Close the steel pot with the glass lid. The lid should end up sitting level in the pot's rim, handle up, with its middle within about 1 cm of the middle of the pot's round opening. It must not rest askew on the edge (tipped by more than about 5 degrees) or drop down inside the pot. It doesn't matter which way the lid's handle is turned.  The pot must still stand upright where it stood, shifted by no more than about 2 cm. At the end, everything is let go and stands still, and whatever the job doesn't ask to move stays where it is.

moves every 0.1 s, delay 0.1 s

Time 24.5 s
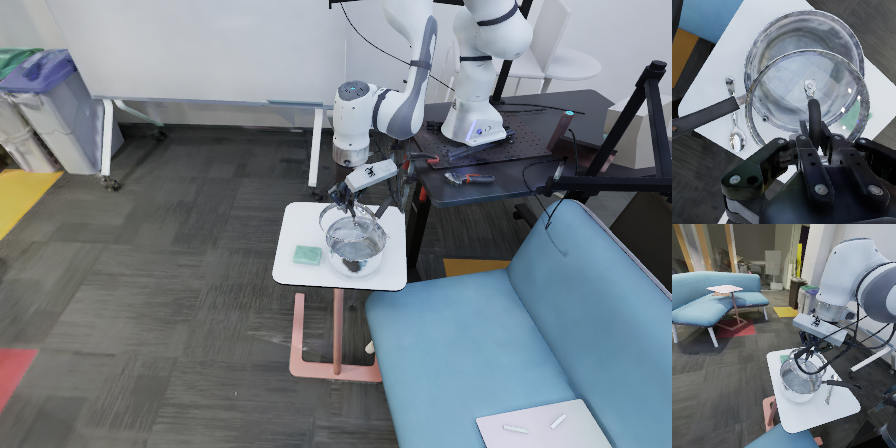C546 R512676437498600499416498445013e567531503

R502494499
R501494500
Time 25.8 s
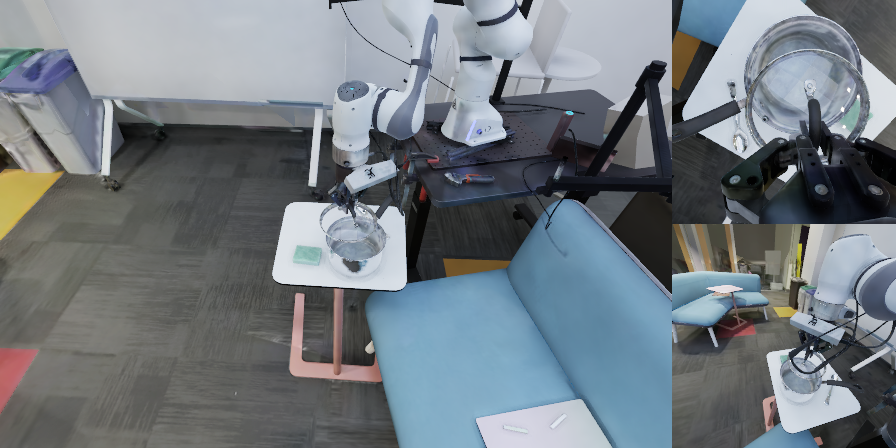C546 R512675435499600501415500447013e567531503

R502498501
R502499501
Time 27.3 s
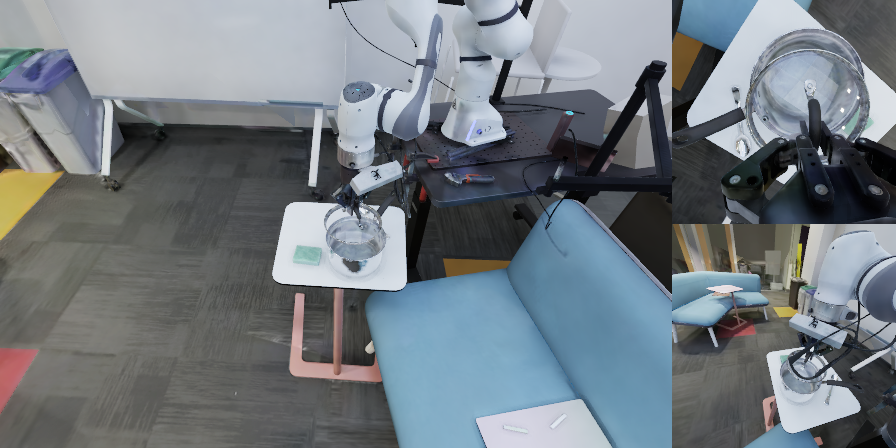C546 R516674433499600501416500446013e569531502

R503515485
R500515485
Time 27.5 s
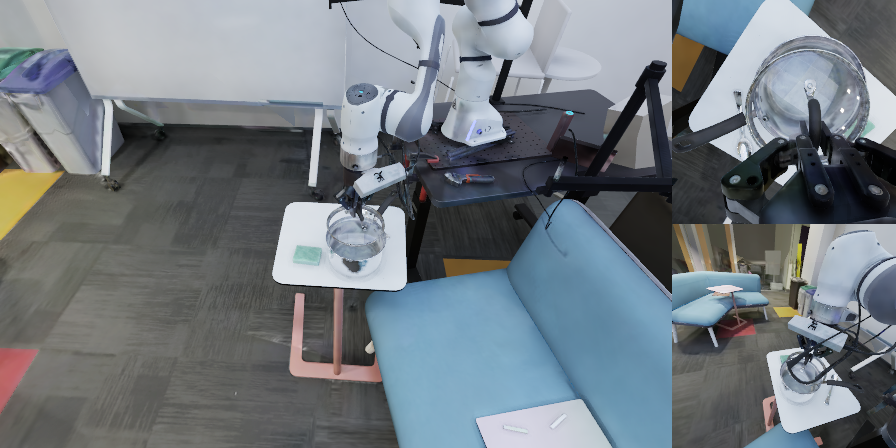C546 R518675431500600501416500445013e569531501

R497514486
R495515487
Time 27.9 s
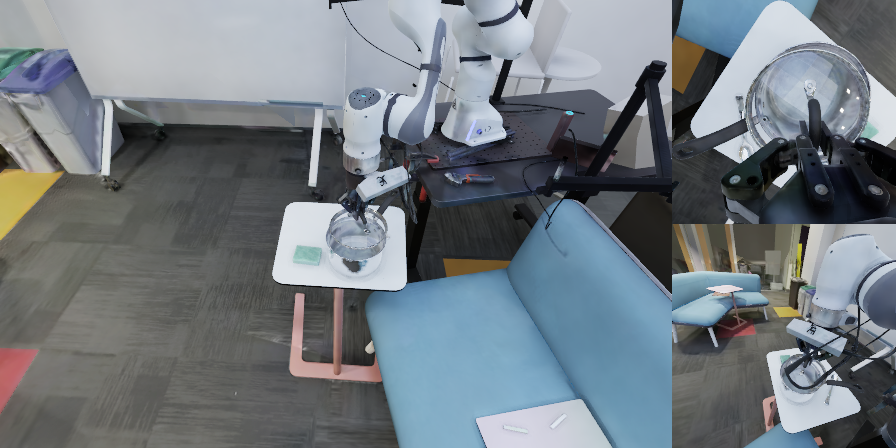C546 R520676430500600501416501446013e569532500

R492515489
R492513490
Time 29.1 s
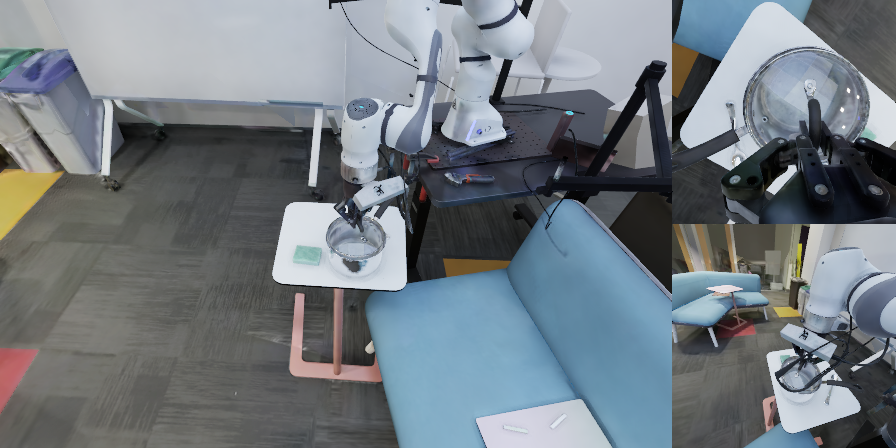C546 R518681427499600501415500447013e566536497

R501498501
R501498501
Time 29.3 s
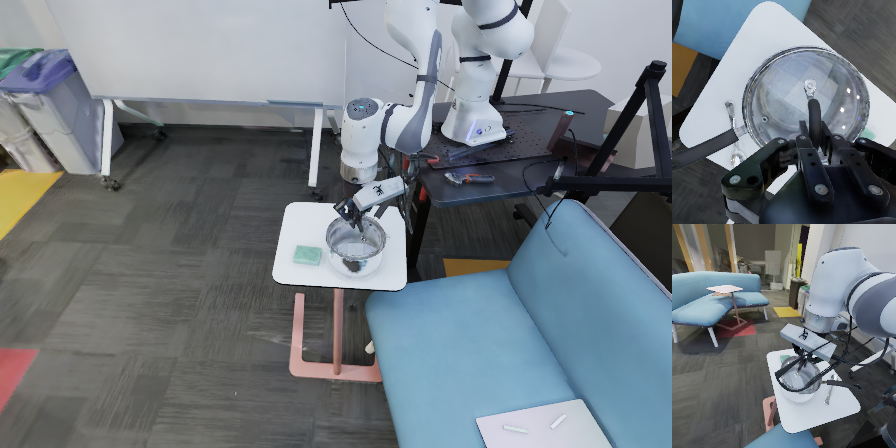C546 R517681427499600501415500447013e566536497

R501498502
R501498502
R501498502
R501498502
R501498502
R501498502
R501498502
R501498502
R501498502
R502499502
R502499502
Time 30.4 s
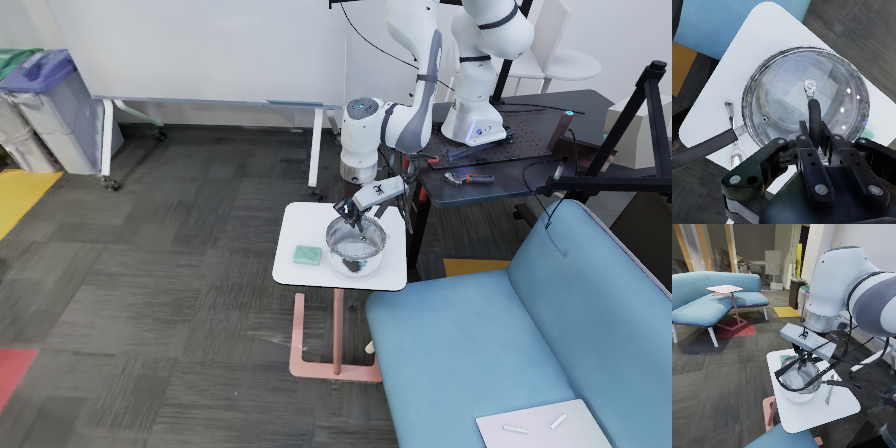C546 R517680427499600500415499447013e567536497

R501502501
R500505500
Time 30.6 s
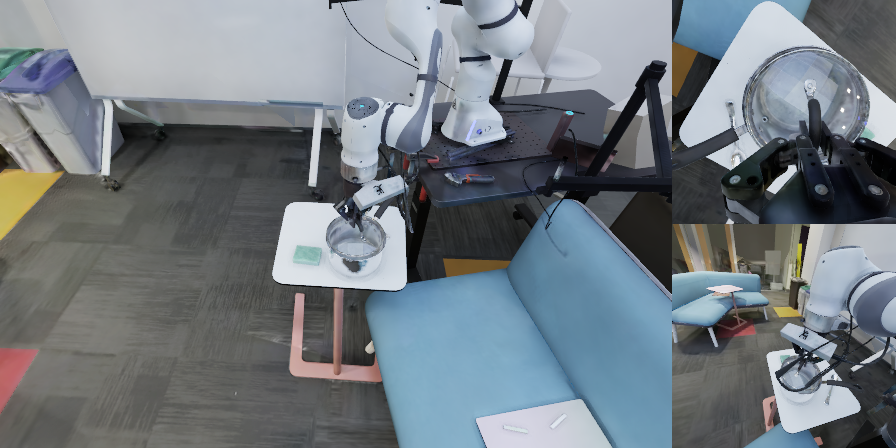C546 R517680427499600501415499447013e567535497

R500506499
R500508499
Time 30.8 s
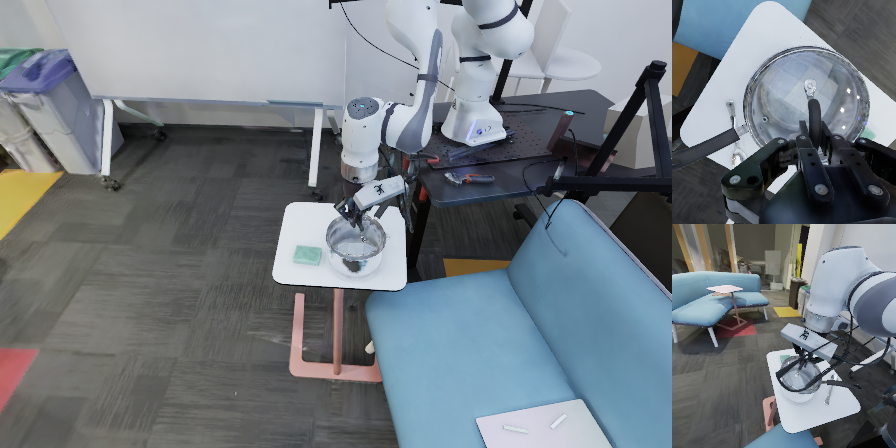C546 R518680427499600501415500447013e567535497

R500511500
R500513501
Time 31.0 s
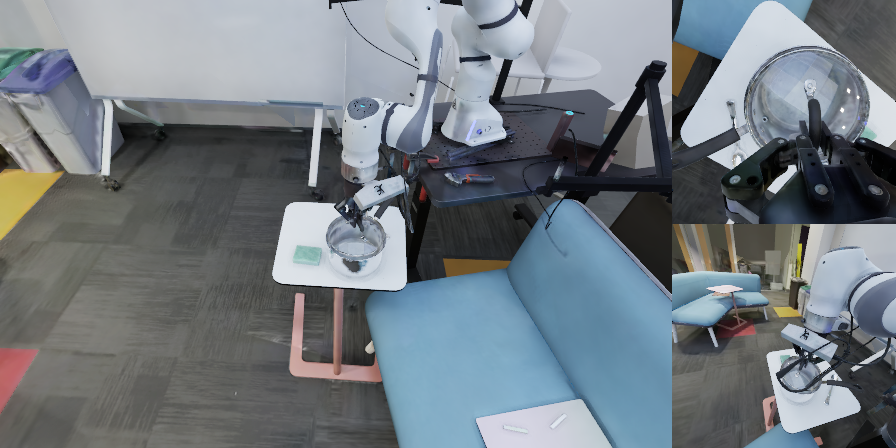C546 R518681428499600501415500447013e567535497

R500512499
R499511498
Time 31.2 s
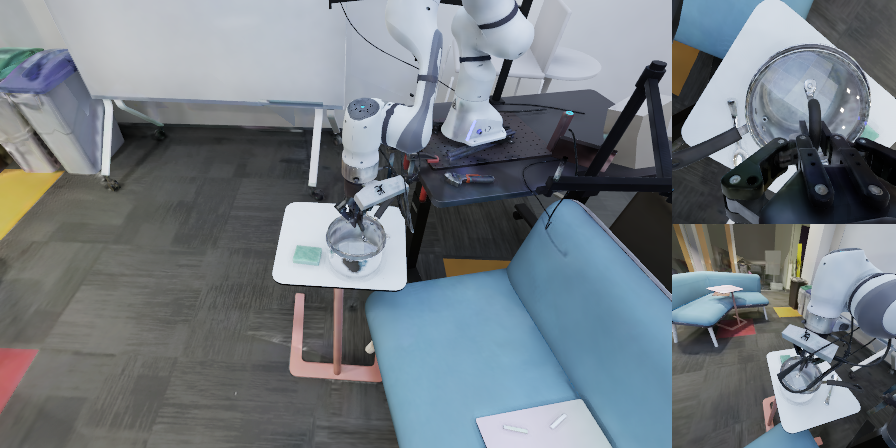C546 R518681428499600501415500447013e567535497

R499509496
R498509496
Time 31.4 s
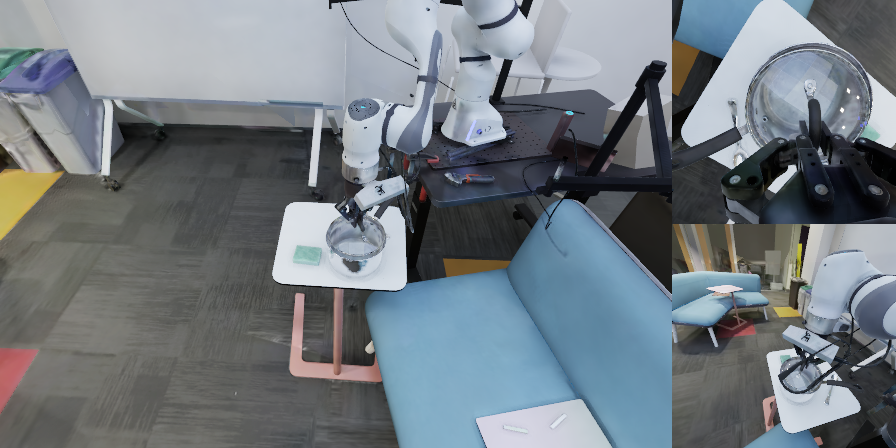C546 R518682429499600501415500447013e567535497

R498509496
R498509496
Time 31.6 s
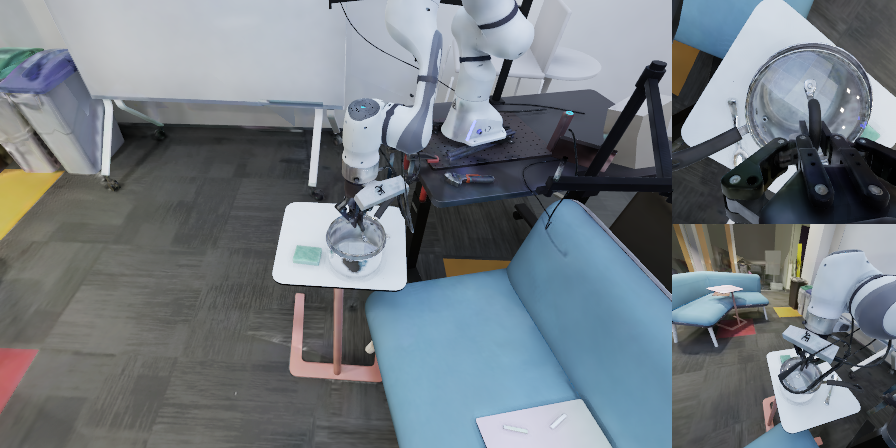C546 R518682429499600501415500447013e567536497

R499508497
R498506497
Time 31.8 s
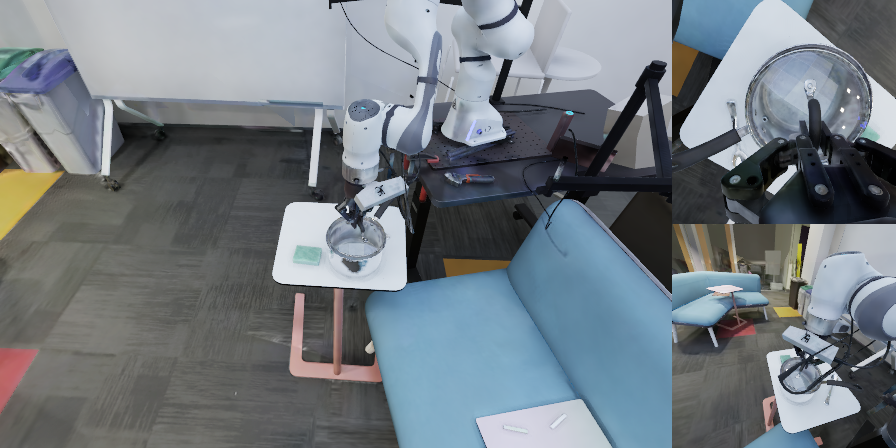C546 R518682428499600500415499447013e566536497

R498504498
R499503498
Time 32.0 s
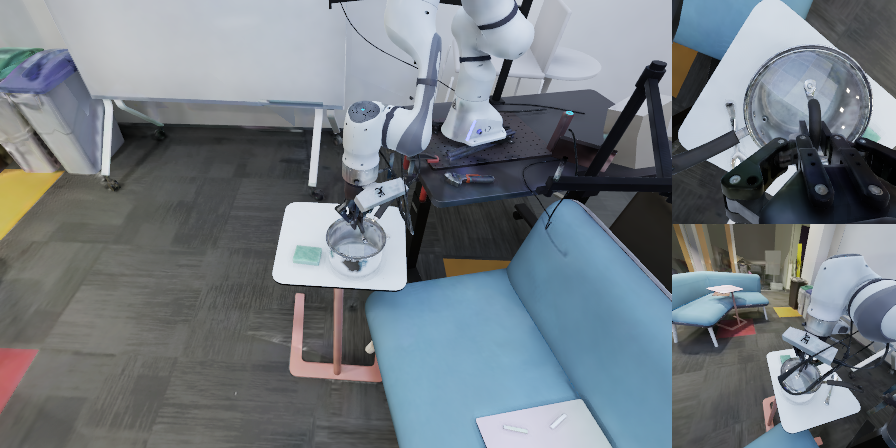C546 R518683428499600500415499447013e566536496

R499502499
R499502499
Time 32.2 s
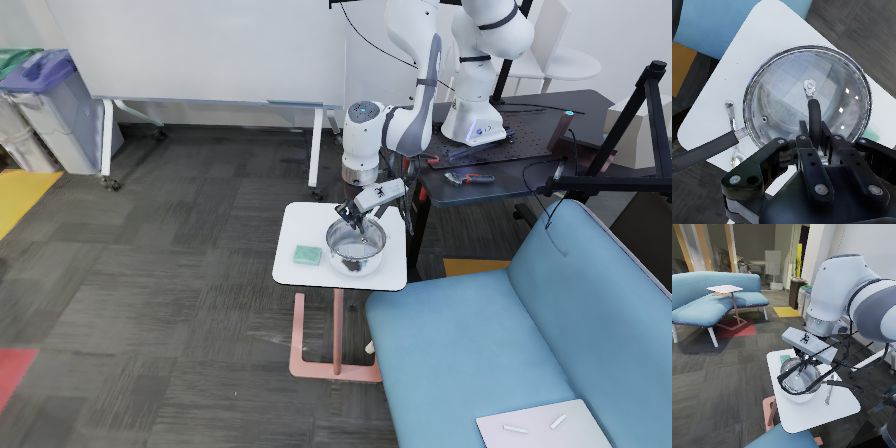C546 R518683428499600500415499447013e566537496

R499502499
R500502500
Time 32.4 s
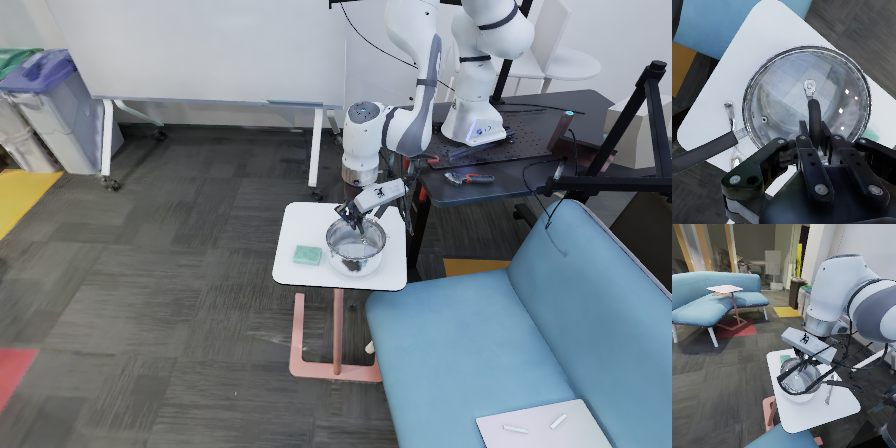C546 R518683428499600500415499447013e566537496

R500502500
R500502500500500499540
R500502500500500499540
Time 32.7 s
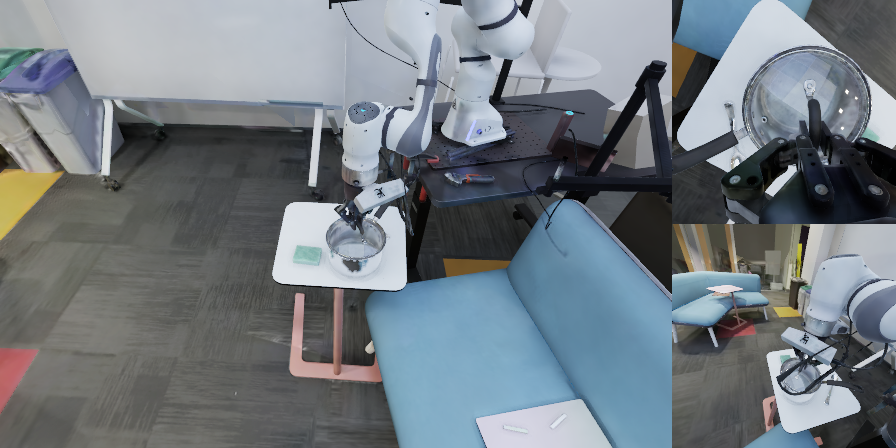C546 R518683428499600500415499447013e566537496

R500502500500500499540
R501500501500500499540
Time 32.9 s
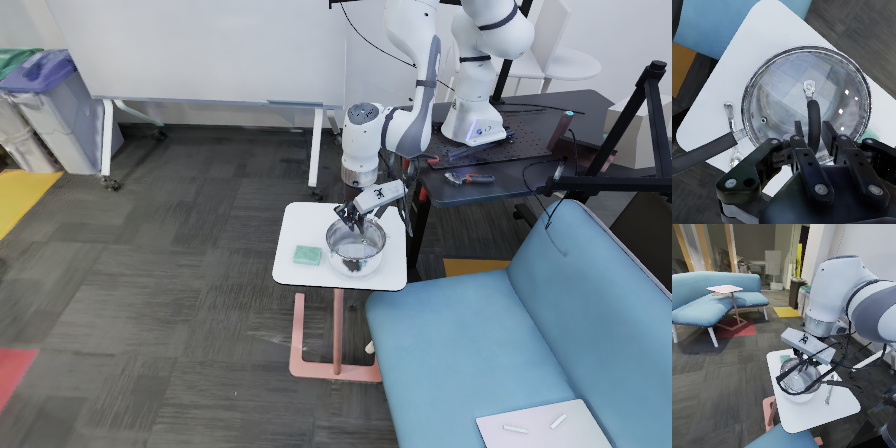C546 R518684427499600500415499447024e566537496

R501497501500500499540
R501496501500500500540
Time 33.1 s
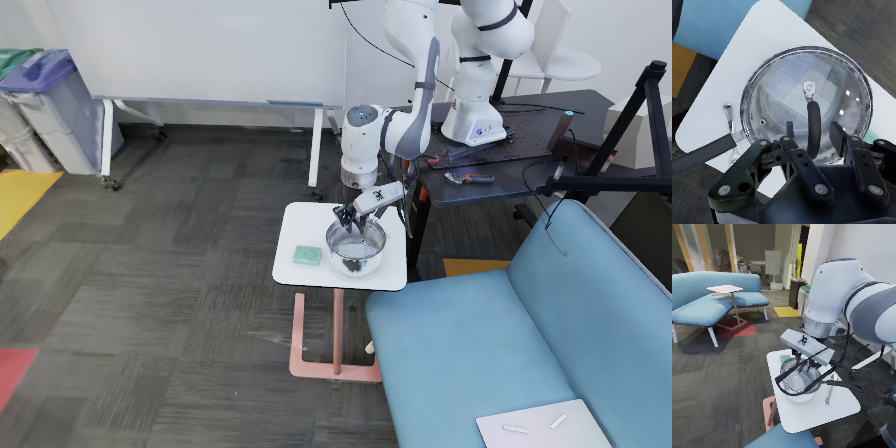C546 R518685427499600501415500447045e565538495

R501496502500500500536
R502496502500500500528
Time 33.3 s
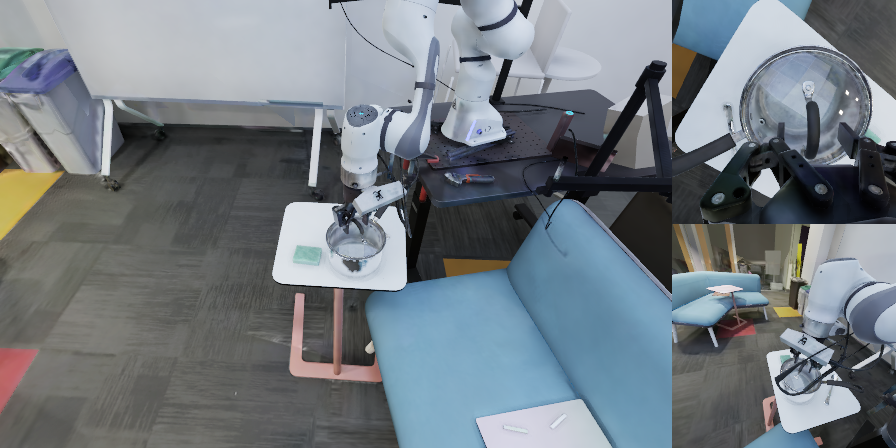C546 R518685427499600500415500447063e565538495

R502496502500500500519
R502496502500500500511
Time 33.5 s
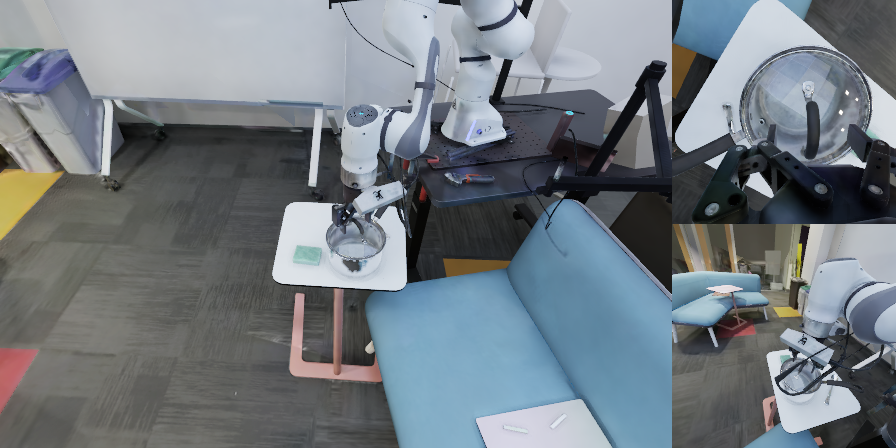C546 R518685427499600500415500447080e565538495

R502496502
R502497502
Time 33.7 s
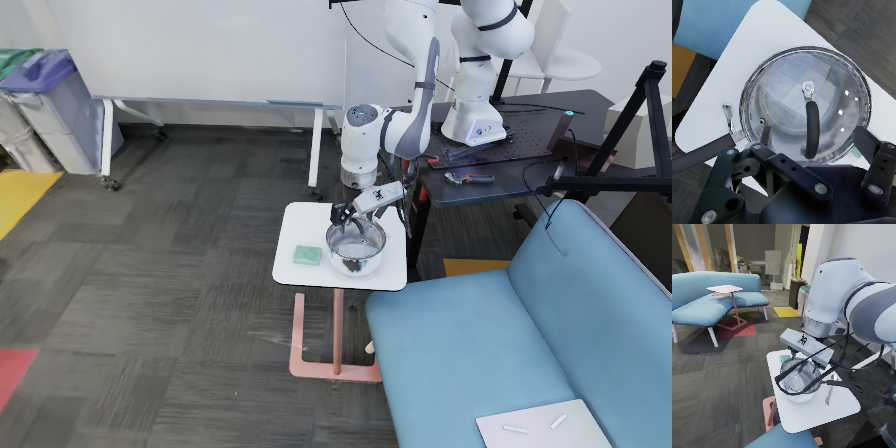C546 R517685427499600500415499447086e565538495

R502498502
R503499502
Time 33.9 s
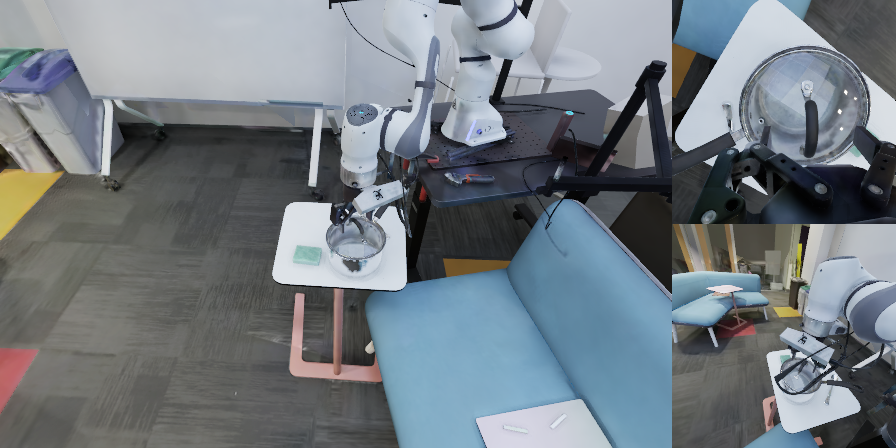C546 R517684427499600501415499447086e565538495

R503499502
R502500502
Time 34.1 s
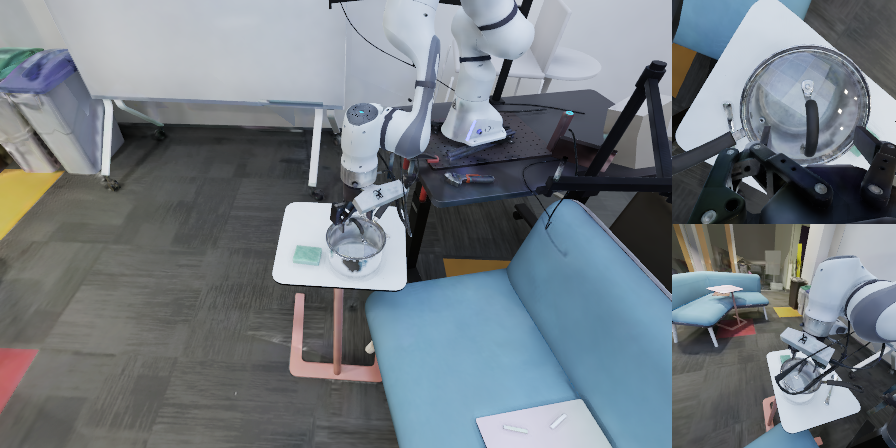C546 R517684427499600501415500447086e566537496

hold
hold
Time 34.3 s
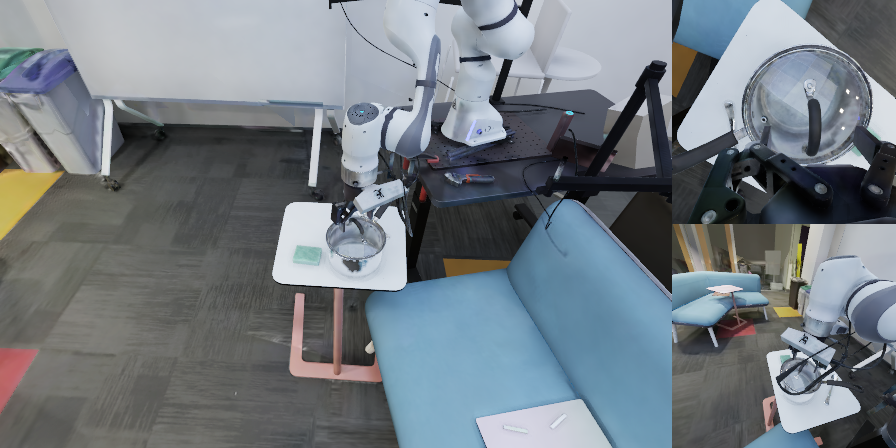C546 R518684428499600501415500447086e566537496

R500497499
R500494498
